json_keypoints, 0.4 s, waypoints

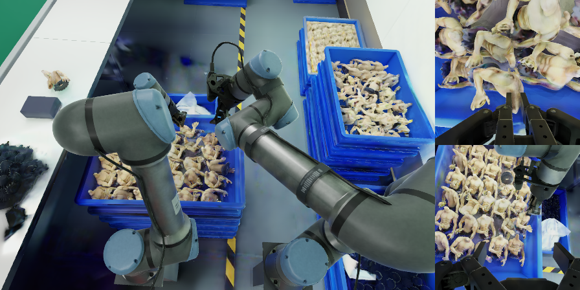R 460 34 870, 15 49 -86, 97 9 23, 87. L 574 189 611, 7 -30 -95, 14 95 -29, 13. Camera -92 -14 1600, 50 2 -87, 5 -100 0
{"right": {"points": [441.7, -24.7, 973.2, 408.3, 29.3, 858.2, 512.2, 38.8, 882.3]}, "left": {"points": [564.9, 224.5, 725.3, 575.9, 204.5, 606.3, 571.4, 172.9, 615.9]}}

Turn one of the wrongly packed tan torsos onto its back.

{"right": {"points": [441.8, -24.7, 973.3, 408.2, 29.3, 858.3, 512.3, 38.8, 882.4]}, "left": {"points": [560.8, 214.0, 716.2, 575.4, 193.8, 598.3, 572.0, 174.5, 602.9]}}
